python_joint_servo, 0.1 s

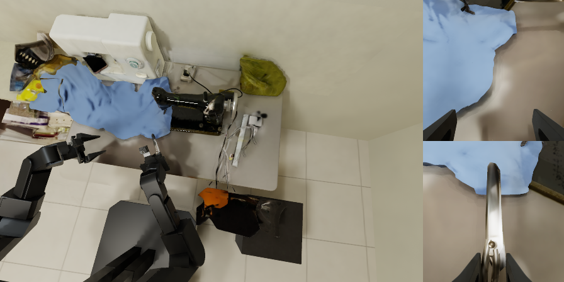R joints -15 19 27 -108 -15 -3 67, 454 -121 75, 68 23 -70, 44 -89 14, 21. L joints 19 -23 -13 98 34 -41 -56, 458 123 106, 52 -63 -58, -83 -54 -16, 65. Camera 328 -378 891, 27 4 -96, 15 -99 0
right.servo_j([-0.264, 0.328, 0.469, -1.881, -0.267, -0.054, 1.172])
right.gripper.move(0.021)
left.servo_j([0.330, -0.407, -0.222, 1.716, 0.595, -0.717, -0.972])
left.gripper.move(0.065)

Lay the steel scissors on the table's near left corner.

right.servo_j([-0.323, 0.381, 0.491, -1.880, -0.358, 0.073, 1.139])
right.gripper.move(0.000)
left.servo_j([0.405, -0.429, -0.270, 1.660, 0.641, -0.797, -0.979])
left.gripper.move(0.061)
